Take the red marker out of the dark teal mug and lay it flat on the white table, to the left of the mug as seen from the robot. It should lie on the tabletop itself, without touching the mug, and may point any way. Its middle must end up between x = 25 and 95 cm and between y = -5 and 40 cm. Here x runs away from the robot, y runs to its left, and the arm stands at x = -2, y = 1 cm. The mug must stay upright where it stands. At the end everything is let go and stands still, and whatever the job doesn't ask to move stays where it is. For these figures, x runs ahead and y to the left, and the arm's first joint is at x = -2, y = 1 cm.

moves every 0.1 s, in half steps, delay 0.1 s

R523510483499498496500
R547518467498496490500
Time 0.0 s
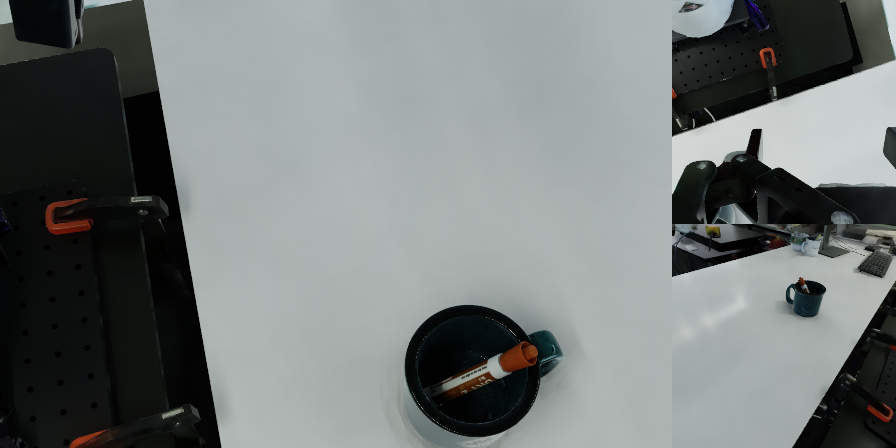C565 R463602339479597515509486599087e361527297

R559524458498494488500
R570530448498494488500
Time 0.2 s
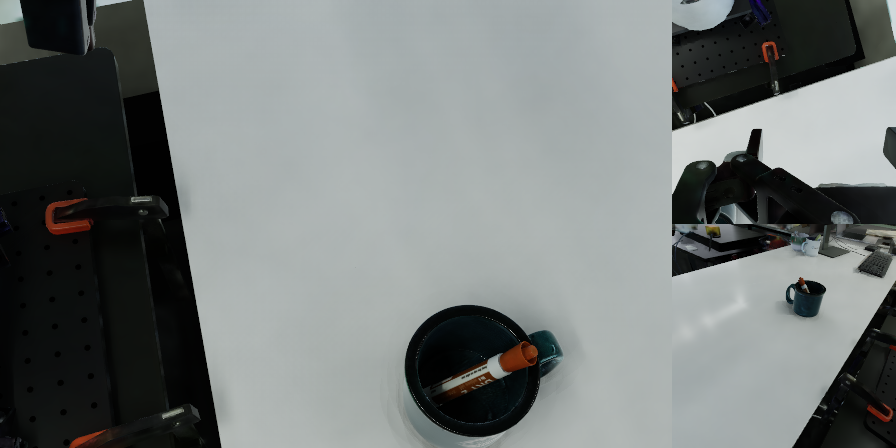C565 R465603337482597515508487599087e362526298

R576532441497492486500
R583534438497492486500
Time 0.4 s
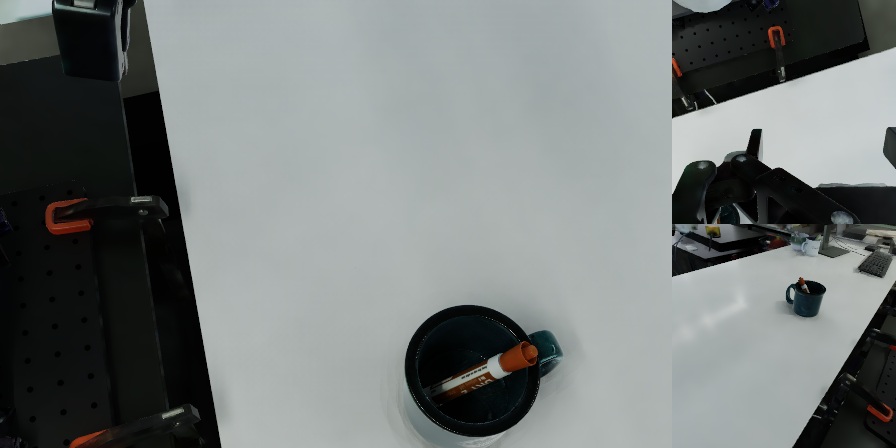C565 R470605334484598514506487599087e364525298

R564526450498492488500
R564528450498492488460
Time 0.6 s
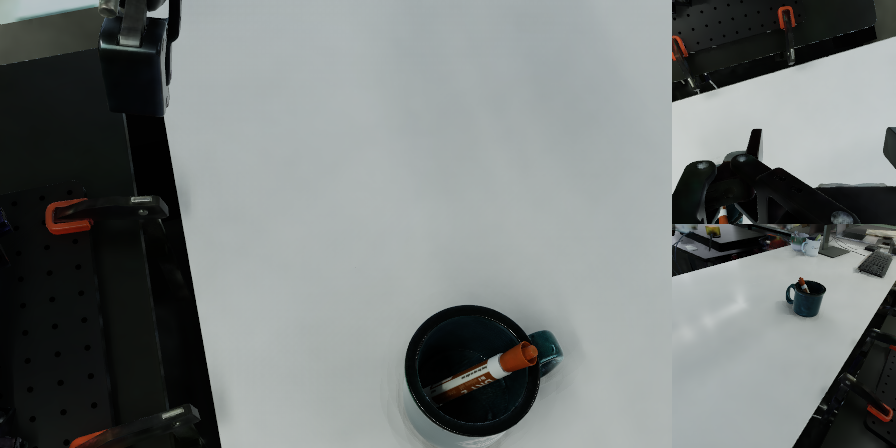C565 R475607330488598513504487599087e367523299

R568530448497492486460
R578532442496490484460
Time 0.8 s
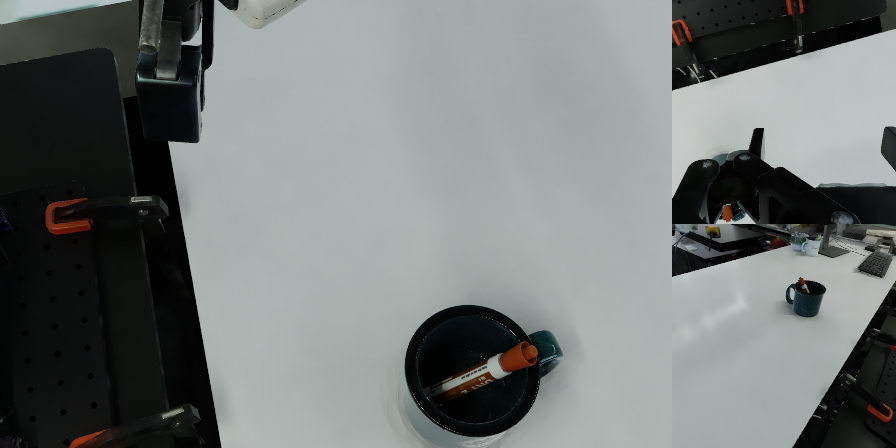C565 R479609328490599512503488599080e370521300

R561528451496492489460
R562530450496492489465
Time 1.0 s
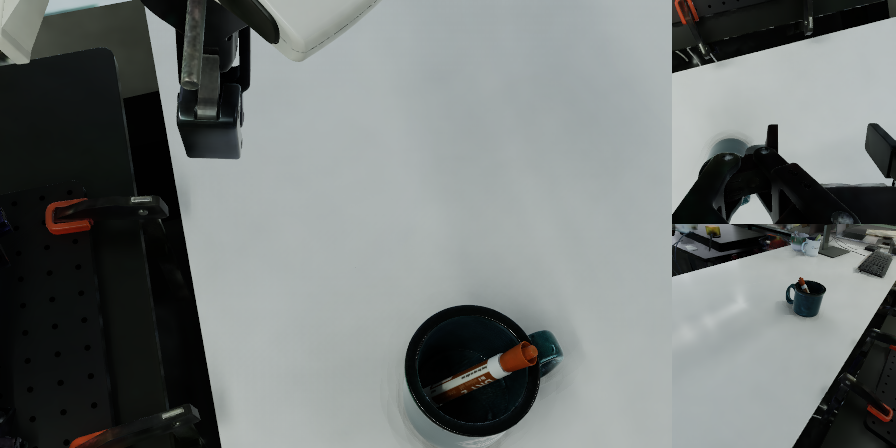C565 R484611324494599512501488599062e372519301

R568532448495492487474
R578536440496490484483
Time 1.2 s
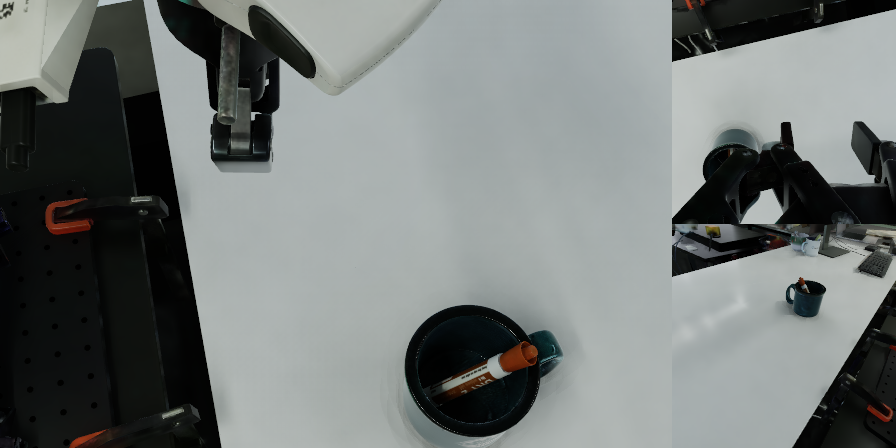C565 R488613321496599511499489599043e375518301

R562530450496492489493
R562534449496492489500
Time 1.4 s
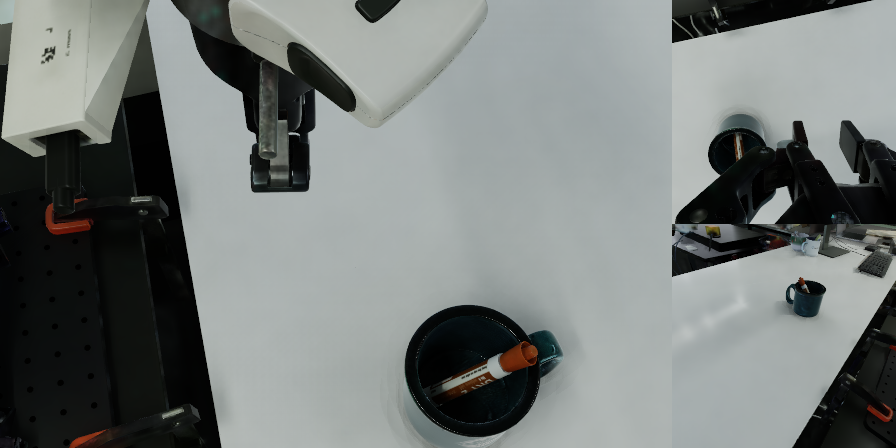C565 R493616318499600510497490599031e379516302

R568536448495492487500
R577538443494490485500
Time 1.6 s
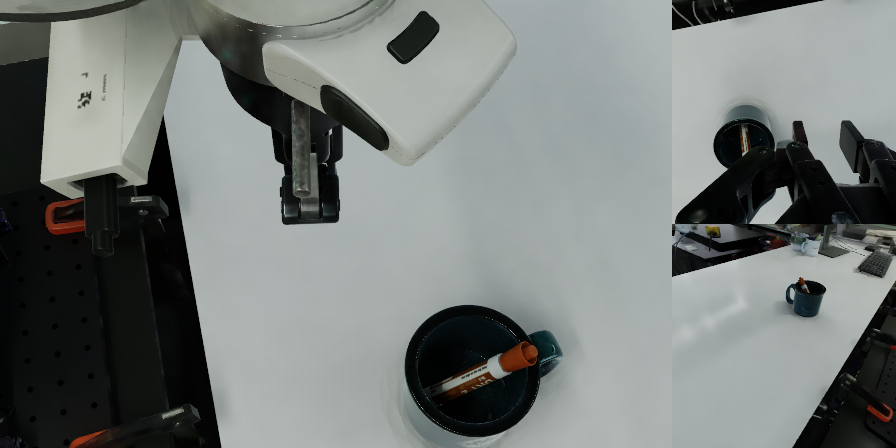C565 R497618315502600509496491599031e382515302

R562532450496492489500
R562536450496492489500
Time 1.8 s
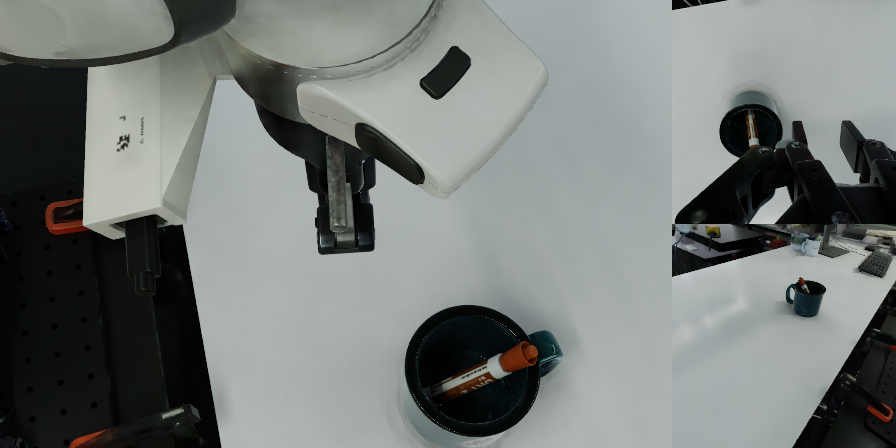C565 R502621312505599509494492599032e386514302

R569538450495490487500
R579542444494490485500
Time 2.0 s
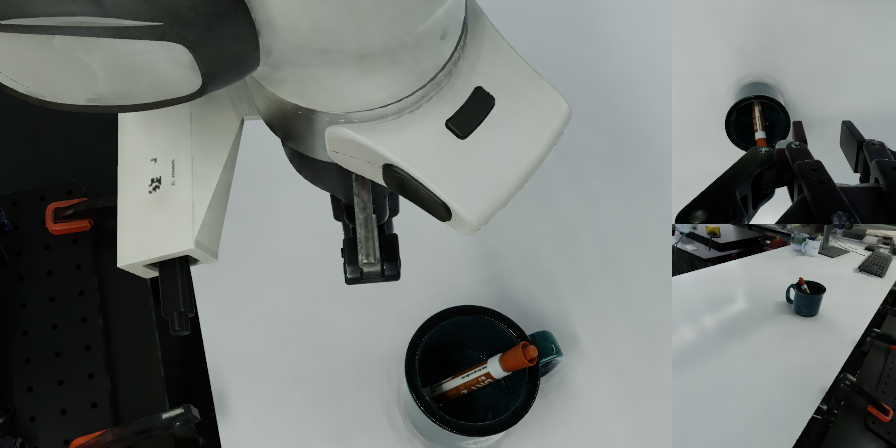C565 R505624309508599508493492599032e390512302

R563534452496492489500
R565542452494492490500
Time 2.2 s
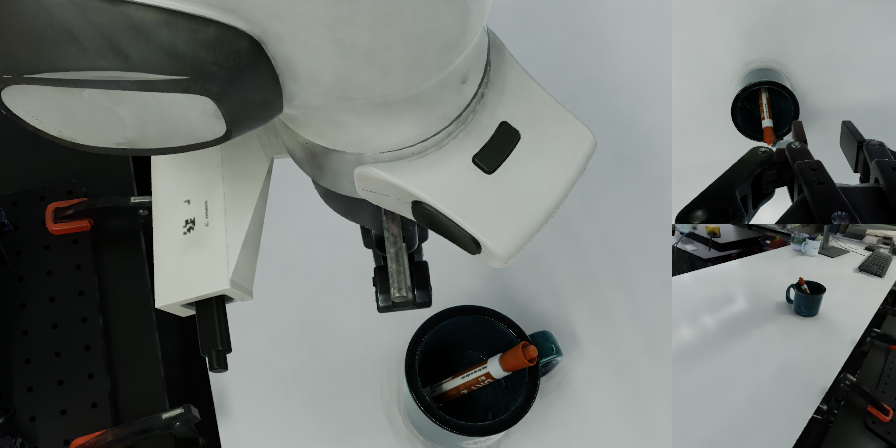C565 R510627307511599508491493599032e395511302

R568548453493490488500
R571552451494490485500
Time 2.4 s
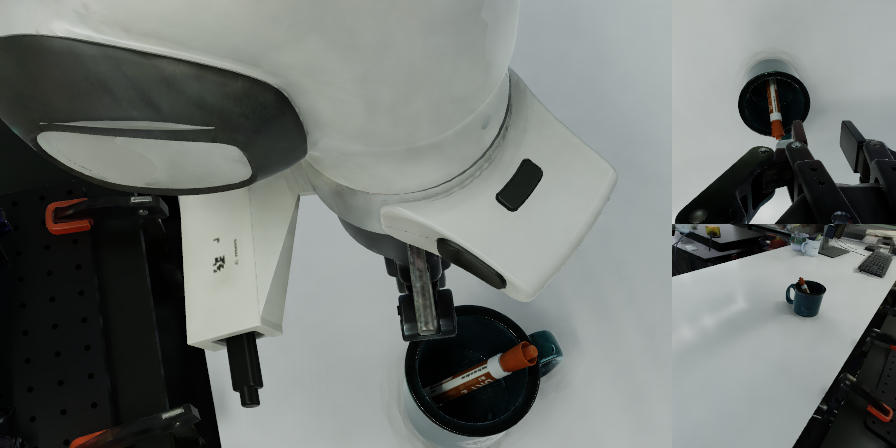C565 R514630304514599507490494599032e400511302

R559546458496492489500
R552546467496492491500
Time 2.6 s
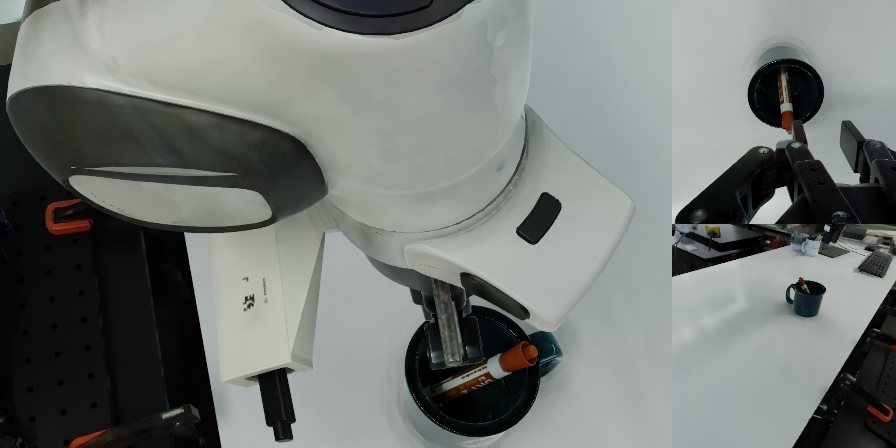C565 R518635300518598505487497599032e406510302

R543542479498494490500
R540538487498494490500
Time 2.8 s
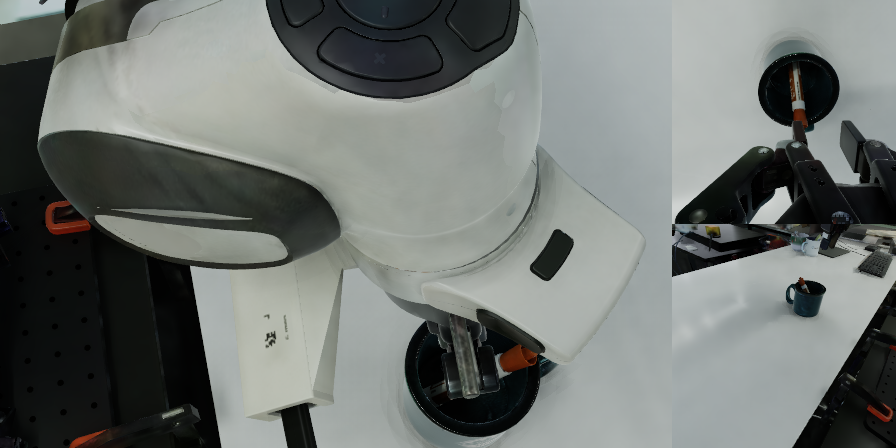C565 R520638298519598505486498599032e410510303

R535534491499494492500
R529528493499494492500
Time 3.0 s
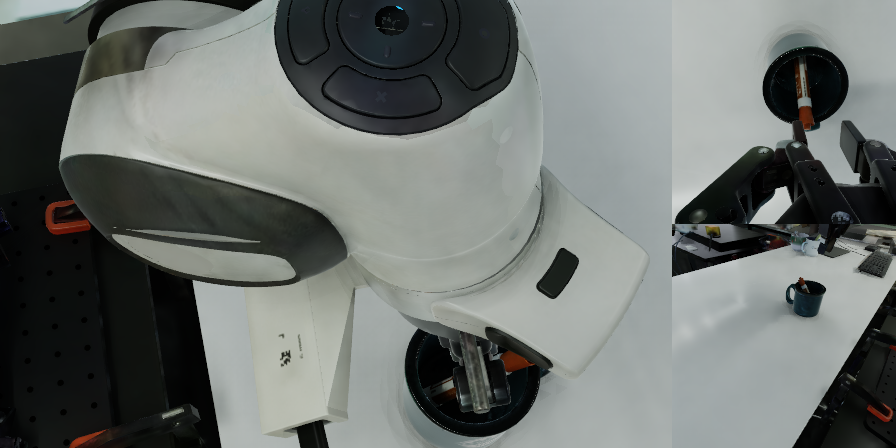C565 R522641297521598505485498599032e414510303

R525522493499496492500
R523518493500496494500
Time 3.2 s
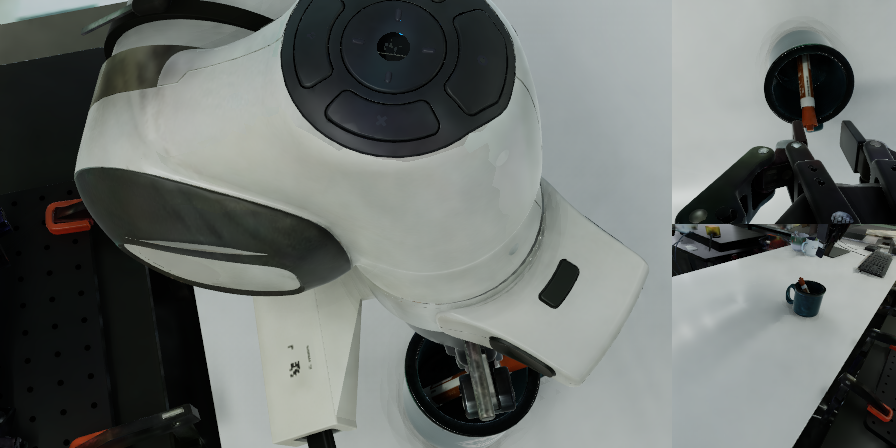C565 R523644297522597504484499599032e418510303

R521516494500496494500
R521514494500496494500
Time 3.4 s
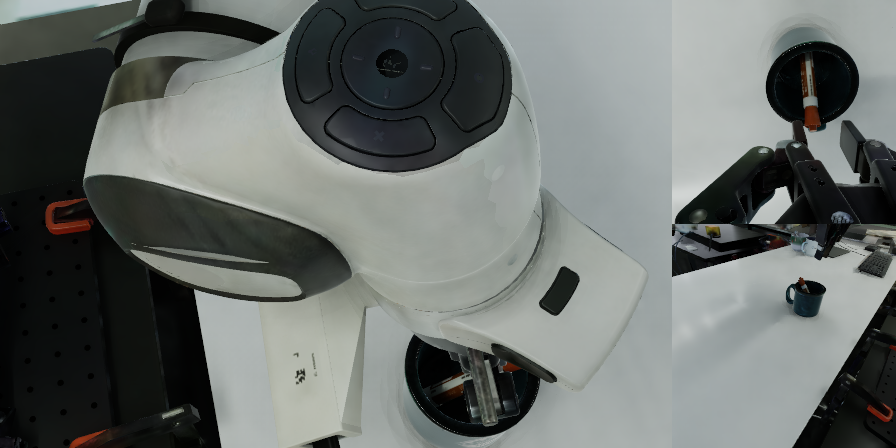C565 R524645297523597504484499599032e419510303

R521514494500496494500
R519510493500496494500
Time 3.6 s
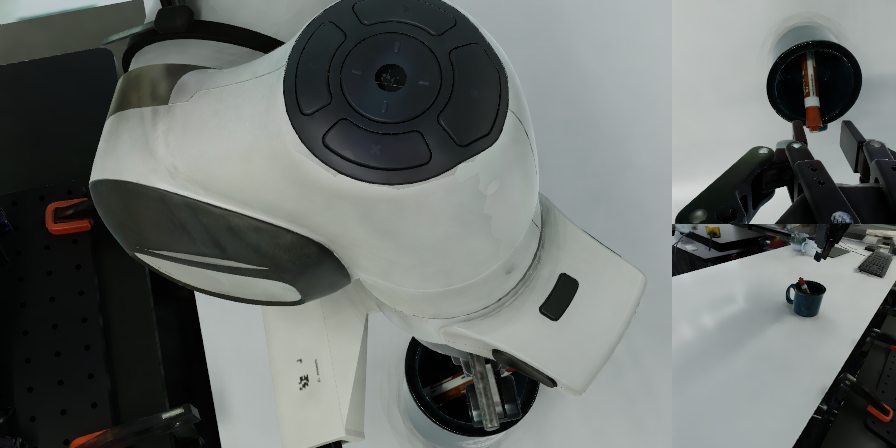C565 R524646297523597504484499599032e421510304

R517504494
R515500494
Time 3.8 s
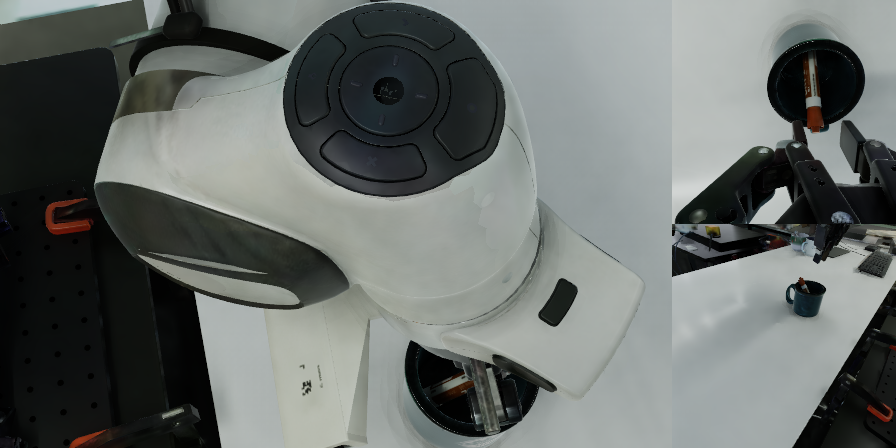C565 R525648296524597505483499599032e422511304

R514496497
R514494497
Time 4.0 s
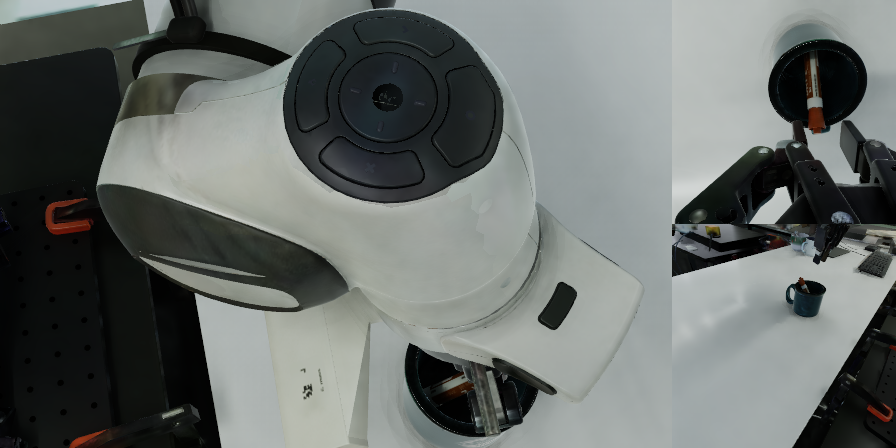C565 R525648296524597505483500599032e423511304

R514494497
R512496498
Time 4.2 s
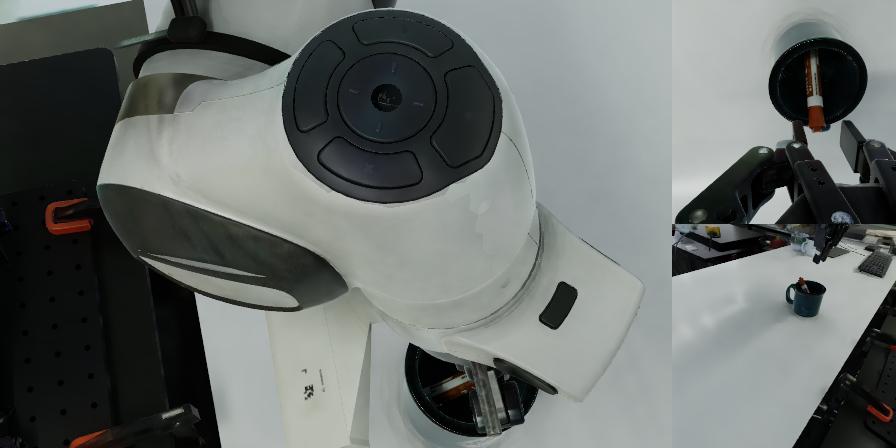C565 R526648296525597505482500598032e423511304

R507498497
R504500499
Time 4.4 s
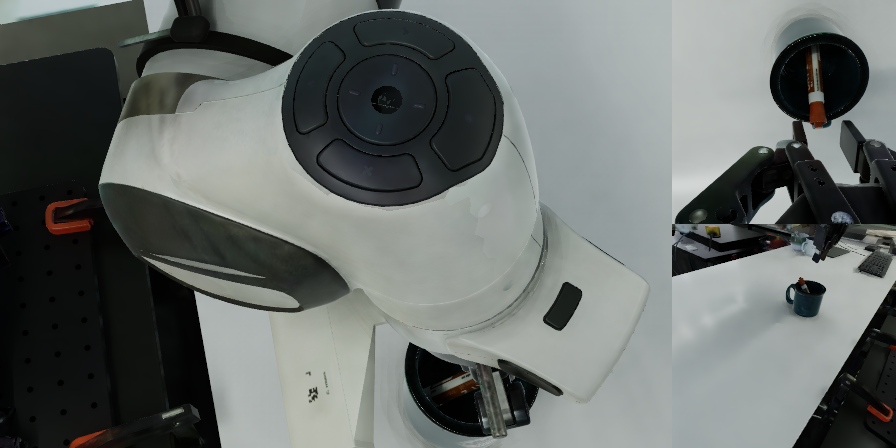C565 R526647296525597505482500598032e423511304

hold
hold
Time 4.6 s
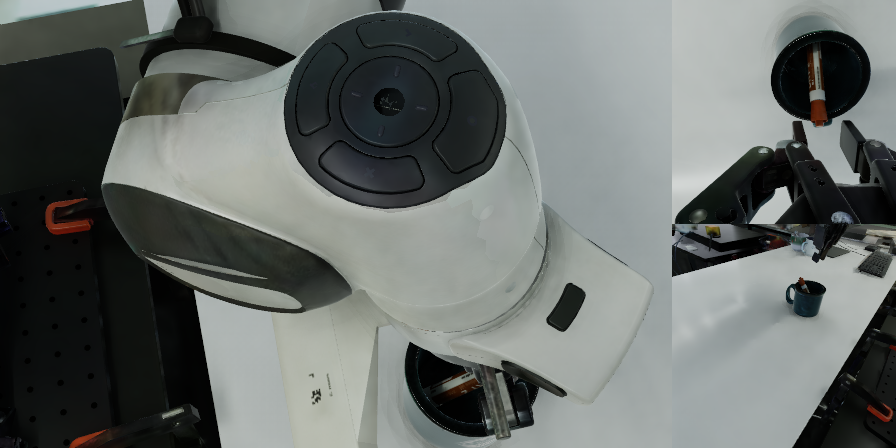C565 R527647296526597505482500598032e423511304

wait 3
R498516505
R494534511
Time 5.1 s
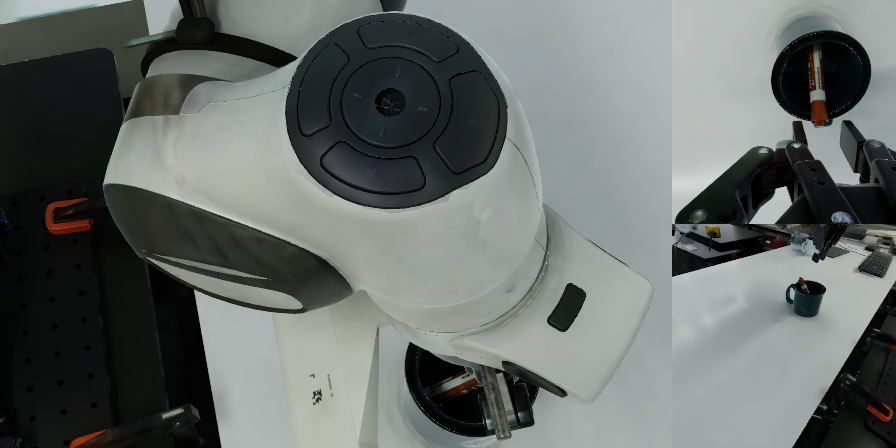C565 R527647296526597505482500598032e424511304

R493560516498496501500
R491580516
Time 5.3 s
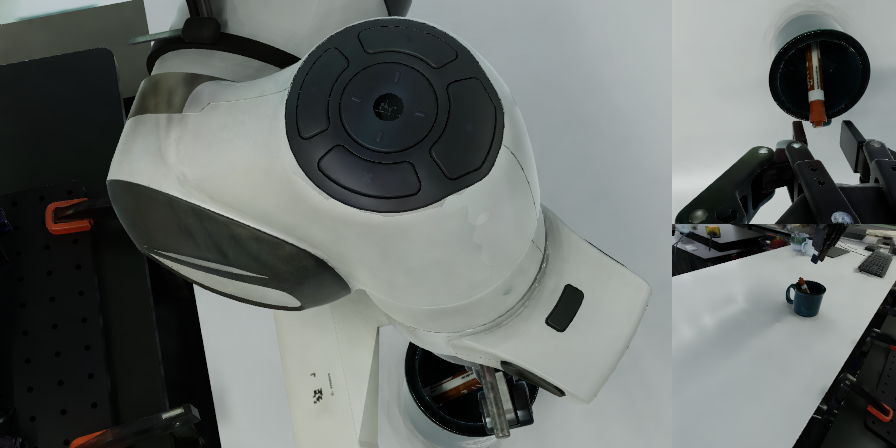C565 R527649297526596505482499598032e426511304

R494592513497494503500
R497590510497494503500
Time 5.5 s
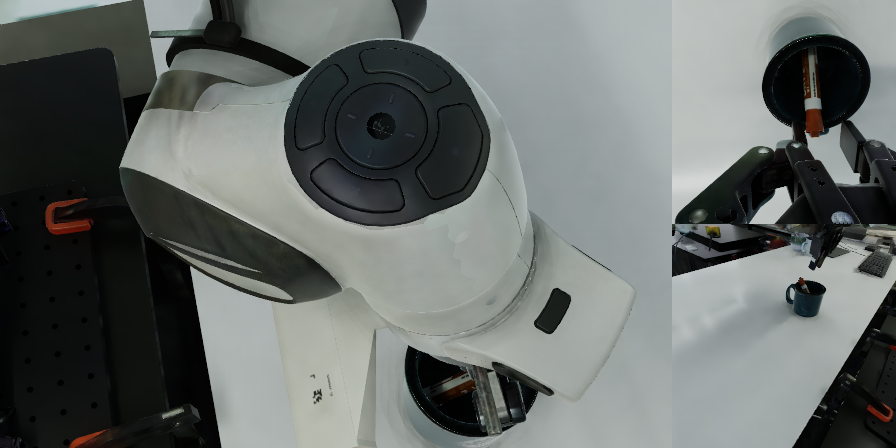C565 R526654298526596506481499598032e430512306

R505572507497496503500
R512558504
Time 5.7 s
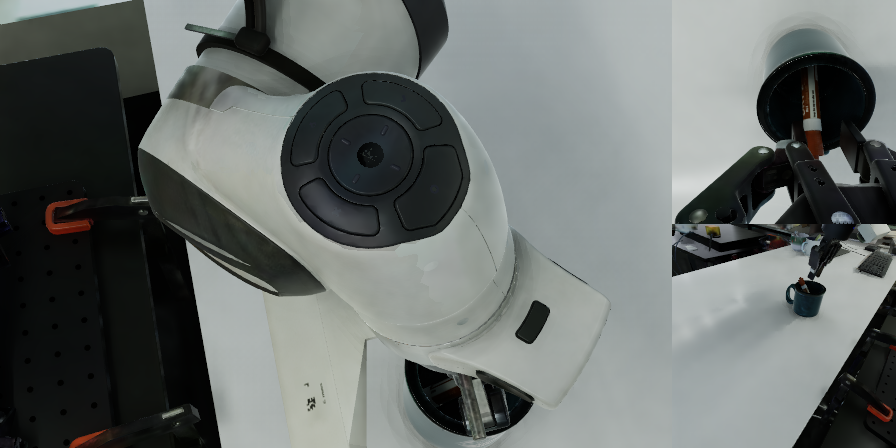C565 R525662299525597505480500598032e438515309

R515546501
R515538499
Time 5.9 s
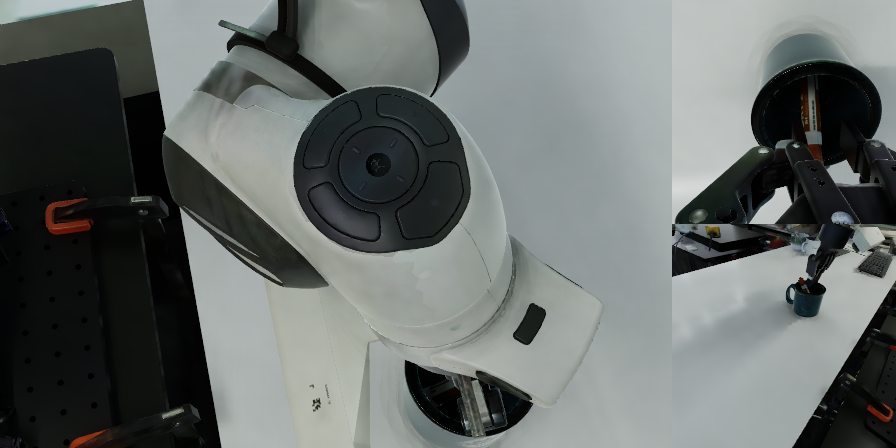C565 R526665299524597505480500598032e442516310

R514532497
R513526499
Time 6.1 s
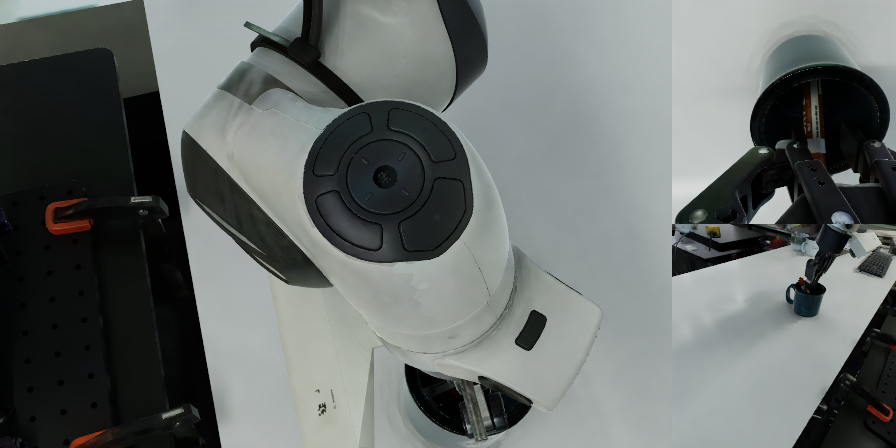C565 R526668299524597505479501598032e445517311

R511522500
R509520501
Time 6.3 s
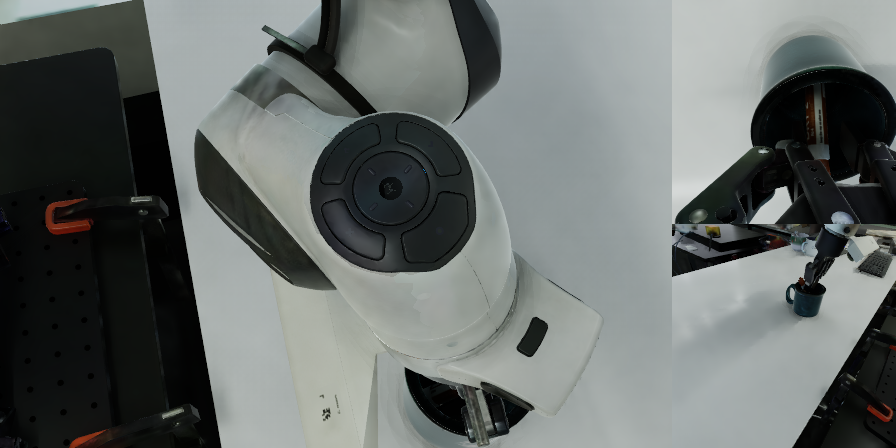C565 R527670299524597505479501598032e448519311

R509520501
R509518501
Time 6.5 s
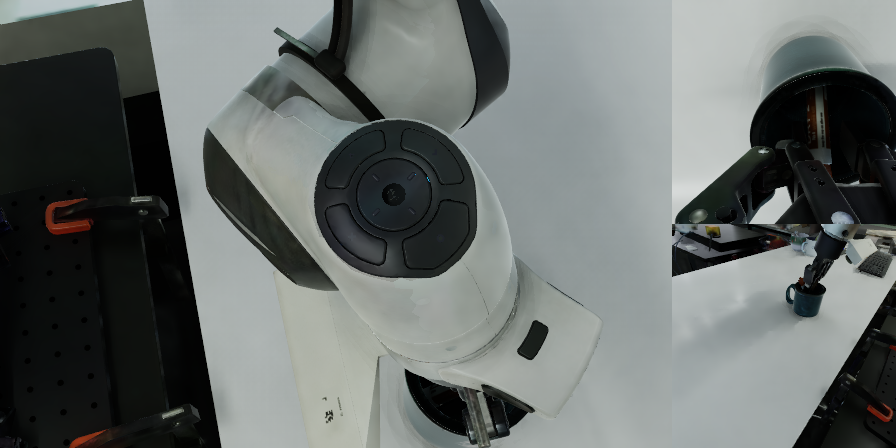C565 R527672299524597504479501598032e449520311

R507512502
R507506502
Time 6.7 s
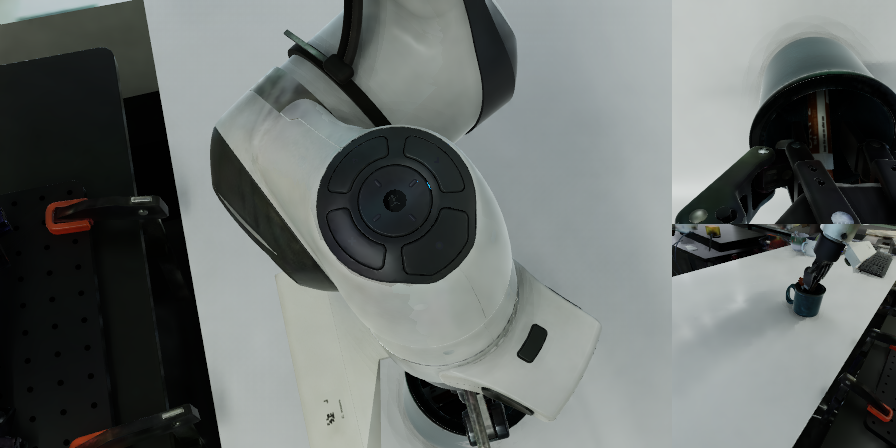C565 R527673299524597504479501598032e451521311

R507500502
R505498502
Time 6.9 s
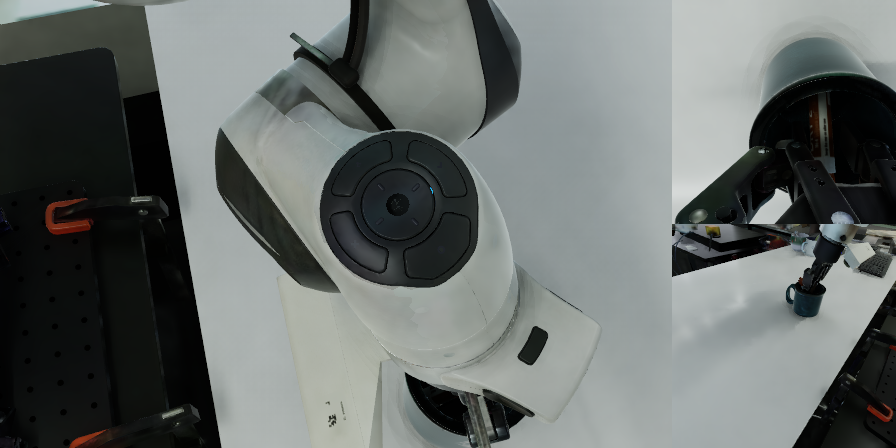C565 R527674299524597504479501598032e452521311

R505496502
R503498503
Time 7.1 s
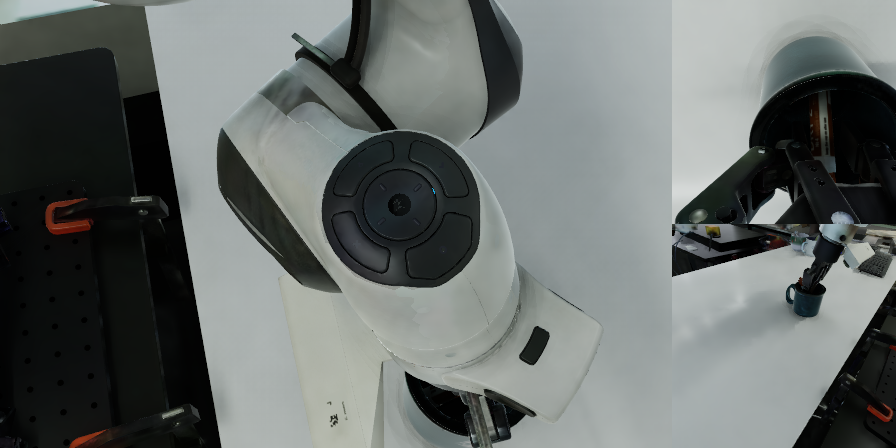C565 R528674299524597504479501598032e452521311

R503498501
hold
